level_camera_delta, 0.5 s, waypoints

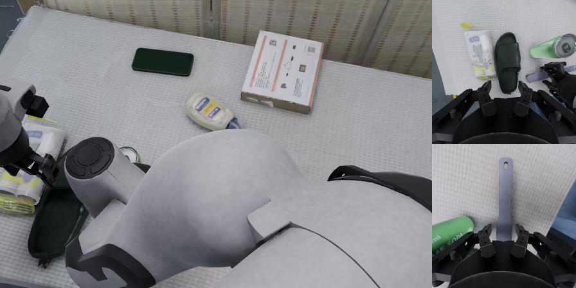R -171 832 259, 0 100 0, 4 0 -100, 58. L -338 699 324, 0 100 0, 96 0 -29, 65. Camera 867, 0 87 48, 100 0 0

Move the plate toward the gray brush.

R560451513499500500470 L500500500499500501501
